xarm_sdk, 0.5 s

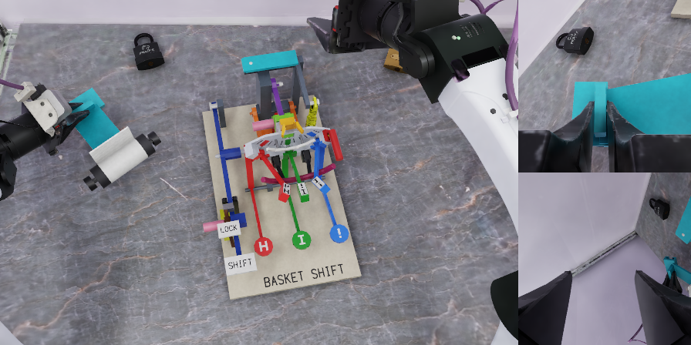R 517 -72 340, 79 33 -51, -55 4 -83, 60. L 481 328 108, 70 -67 -24, -70 -60 -38, 10. Camera 5 6 868, 42 1 -91, 0 -100 -1
right.set_servo_cartesian([516.6, -72.3, 339.8, -121.8, 12.1, -75.1])
right.set_gripper_position(576)
left.set_servo_cartesian([481.0, 328.2, 108.5, -122.0, -63.4, -104.5])
left.set_gripper_position(96)

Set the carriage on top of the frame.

right.set_servo_cartesian([516.7, -72.3, 339.9, -121.8, 12.1, -75.1])
right.set_gripper_position(575)
left.set_servo_cartesian([484.3, 251.0, 143.2, -138.5, -69.4, -99.8])
left.set_gripper_position(0)
